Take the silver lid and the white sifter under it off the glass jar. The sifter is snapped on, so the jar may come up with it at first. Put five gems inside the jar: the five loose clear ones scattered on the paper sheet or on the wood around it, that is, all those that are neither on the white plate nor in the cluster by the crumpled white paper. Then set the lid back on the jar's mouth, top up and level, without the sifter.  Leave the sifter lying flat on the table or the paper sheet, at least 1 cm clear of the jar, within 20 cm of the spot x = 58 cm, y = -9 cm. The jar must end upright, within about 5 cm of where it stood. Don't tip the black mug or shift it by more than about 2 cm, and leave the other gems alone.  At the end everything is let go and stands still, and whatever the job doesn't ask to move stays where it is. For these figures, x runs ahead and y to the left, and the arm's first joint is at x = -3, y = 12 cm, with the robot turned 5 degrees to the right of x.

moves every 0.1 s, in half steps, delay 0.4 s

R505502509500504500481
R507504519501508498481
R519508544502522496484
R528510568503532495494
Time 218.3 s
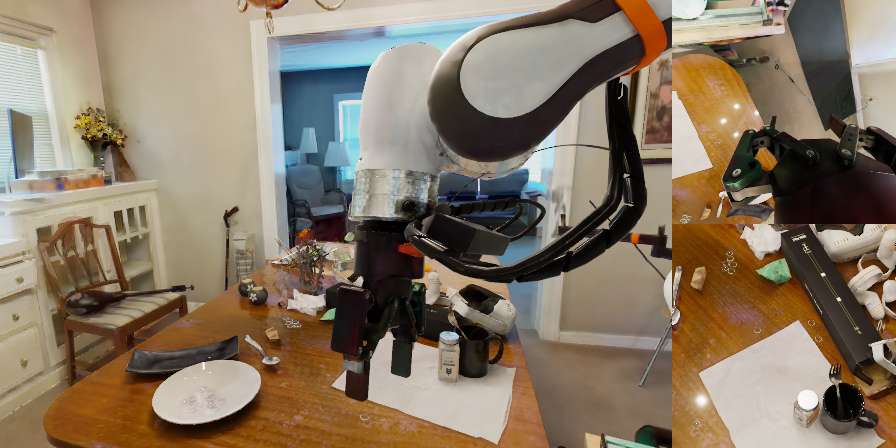C511 R514568337492596475443475422088e634472335

R536512588504540495500
R543512597507544494500
R539506580506538496500
R540506579506538496500
R541506581507540494500
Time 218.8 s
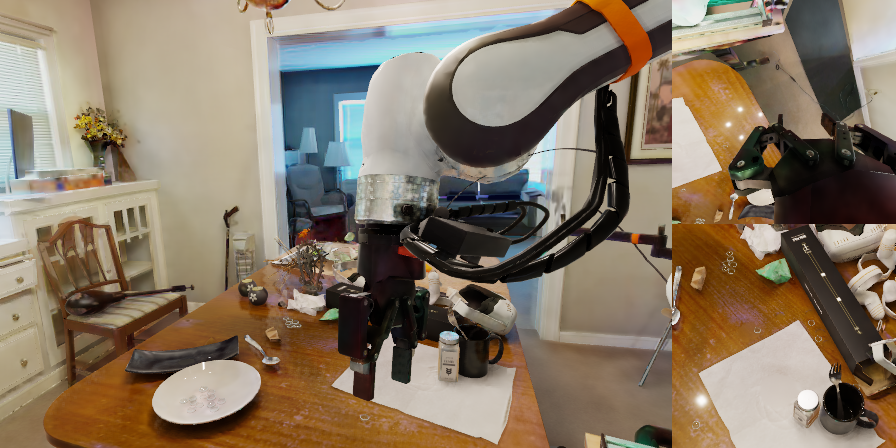C511 R516570343492597475435476428068e634472334

R538506573508536497500
R539508578509538495500
R541508581507540494500
R537506572506536496500
R539508578506538496500
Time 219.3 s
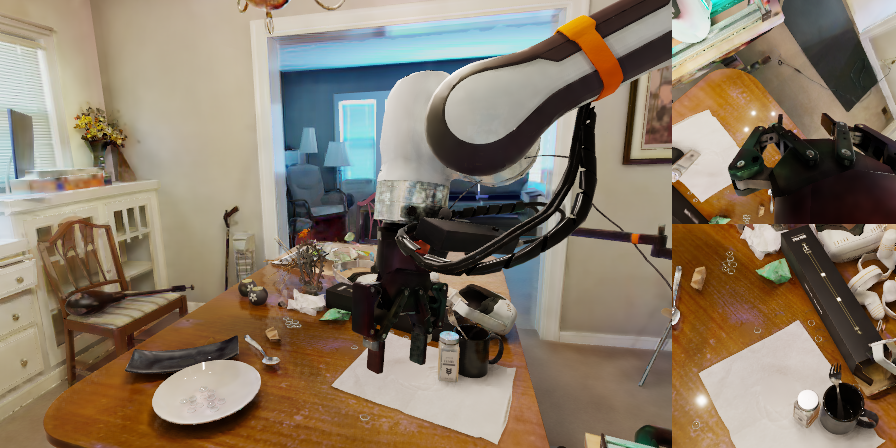C511 R521572358491597479419480445068e636473331

R540508583507540494500
R537506572507536494500
R539508576507538494500
R539510580507540494500
R535508572507534494500
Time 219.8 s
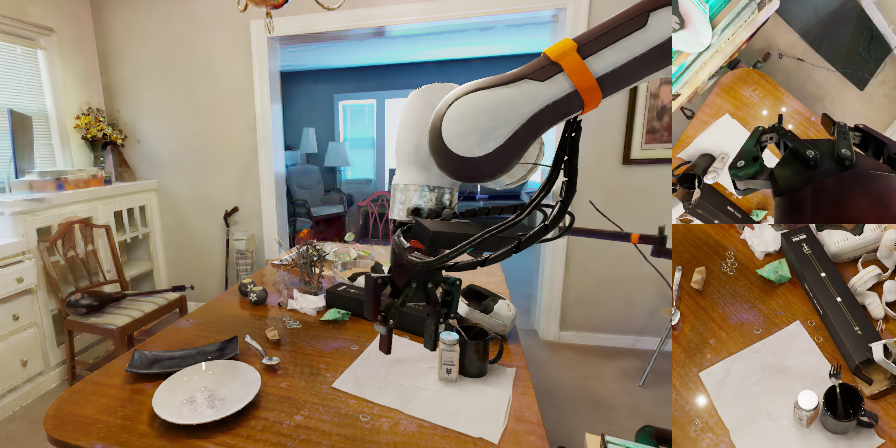C511 R527575371490598483408484465068e635473329

R537510577505536494500
R536514583506540492500
R531514574505536494500
R533516580505538494500
R533516584504540491500
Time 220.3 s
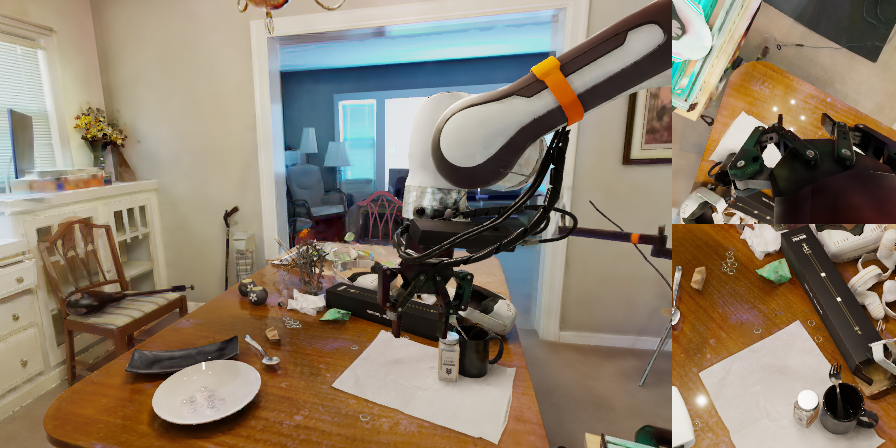C511 R533577385490599488402488486068e633473327

R530512576503534493500
R531512581504536491500
R529510589504538491500
R524506580503534493500
R524508584503536493500
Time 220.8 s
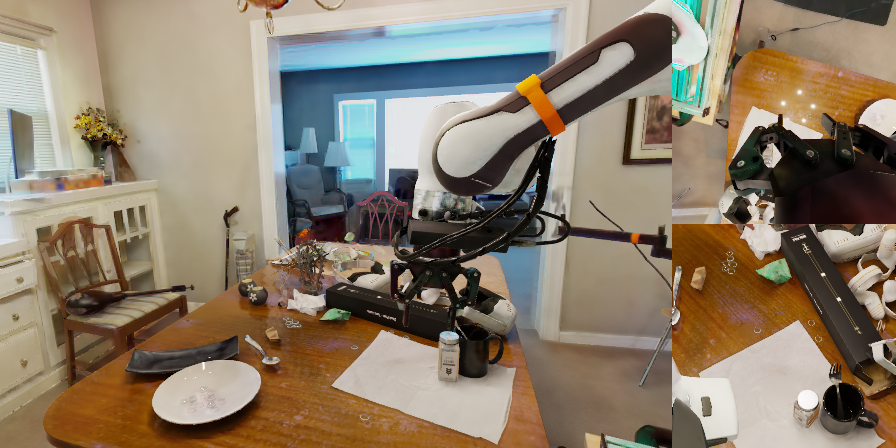C511 R540580398491599492401492509068e629472327

R528508591504540491500
R523508582503536493500
R525508583502538492500
R526510585502542490500
R522510579502544490500
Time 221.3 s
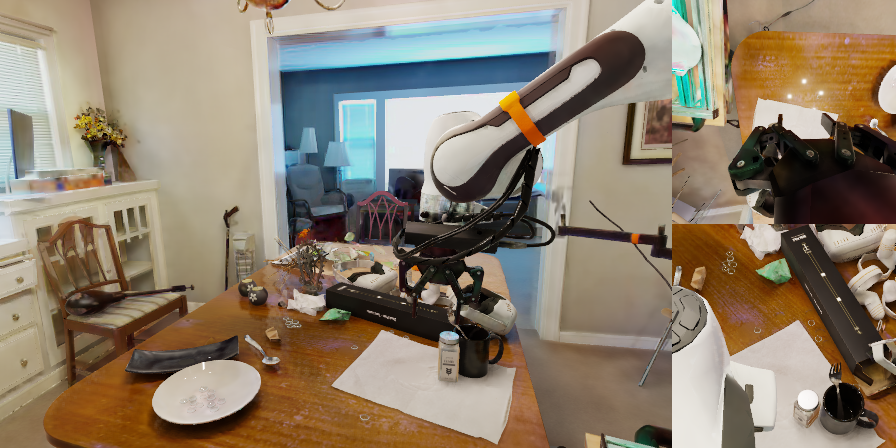C511 R546582411493600496405495530068e624471330

R520508571504544491500
R512508559503536493500
R510506549503528493500
R517512563503524495500
R523516577503522495500
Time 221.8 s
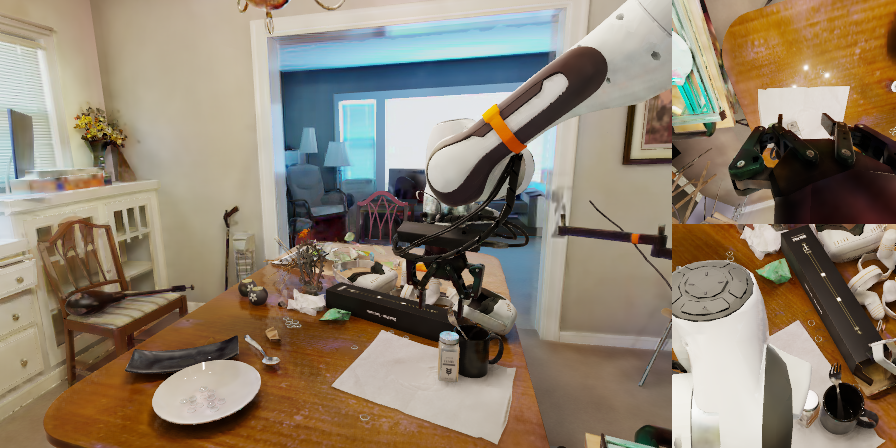C511 R551585424496600498415498553068e618470336

R522518575502518496500
R523522573500520496500
R519522567499520497500
R517520563501518498500
R514516555501516498500
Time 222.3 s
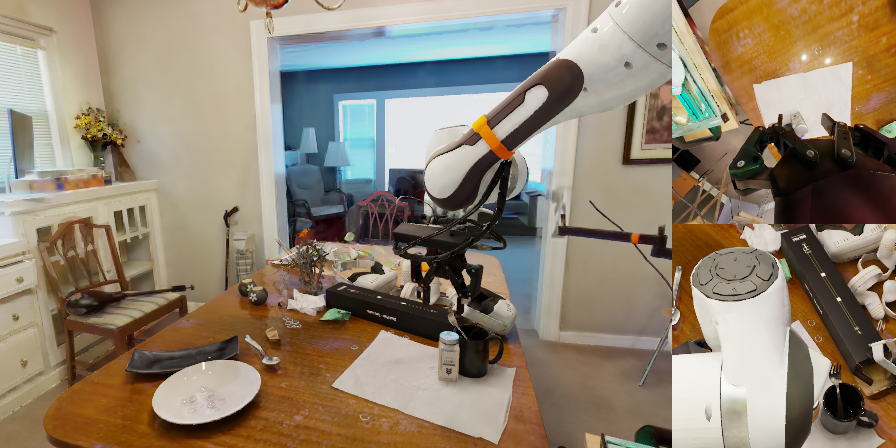C511 R555587433498600500425499566068e614470342

R513512548502514496500
R511508543502512496500
R508504535502508496500
R507502532502508496500
R508504530502508496500
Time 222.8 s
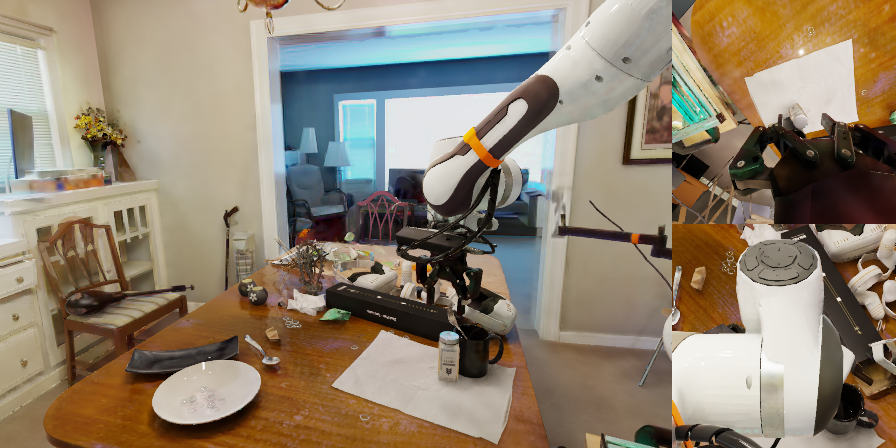C511 R558592442498600499432499574068e611470349

R509504533501510498500
R509506533501510498500
R509504528501508498500
R505500522
R502498519
